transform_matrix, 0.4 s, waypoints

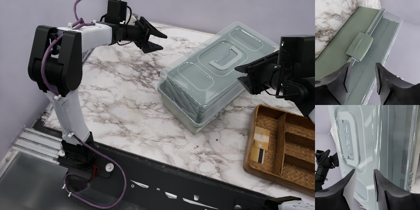R 340 -118 240, 74 28 -61, -40 -55 -73, 29. L 471 181 174, 60 -67 -44, 38 -24 89, 39. Camera -119 0 714, 49 16 -85, 30 -95 -1
right matrix: 0.541 -0.402 0.738 0.340 -0.788 -0.549 0.279 -0.118 0.293 -0.733 -0.614 0.240; gripper: 0.029
left matrix: 0.702 0.382 0.601 0.471 0.703 -0.237 -0.671 0.181 -0.114 0.893 -0.435 0.174; gripper: 0.039

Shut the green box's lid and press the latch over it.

right matrix: 0.532 -0.330 0.780 0.339 -0.798 -0.505 0.330 -0.114 0.285 -0.798 -0.532 0.268; gripper: 0.030
left gripper: 0.040
